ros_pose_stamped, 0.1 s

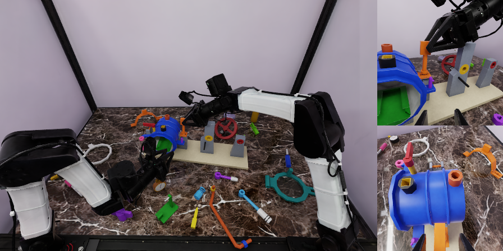R 410 7 169, 16 81 -56, 97 -22 -6, 33. L 268 69 131, 82 -57 0, -56 -82 13, 30. Camera -173 -25 634, 76 3 -65, 2 -100 -2
right_pose: {position: {x: 0.4102, y: 0.0067, z: 0.1689}, orientation: {x: -0.699, y: -0.540, z: -0.351, w: 0.310}}
right_gripper: {position: 0.0334}
left_pose: {position: {x: 0.2679, y: 0.0689, z: 0.1314}, orientation: {x: 0.686, y: -0.164, z: 0.661, w: 0.254}}
left_gripper: {position: 0.0297}

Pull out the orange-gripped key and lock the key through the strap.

right_pose: {position: {x: 0.4111, y: 0.0121, z: 0.1684}, orientation: {x: -0.699, y: -0.538, z: -0.356, w: 0.310}}
right_gripper: {position: 0.0335}
left_pose: {position: {x: 0.2679, y: 0.0689, z: 0.1315}, orientation: {x: 0.686, y: -0.163, z: 0.662, w: 0.254}}
left_gripper: {position: 0.0300}
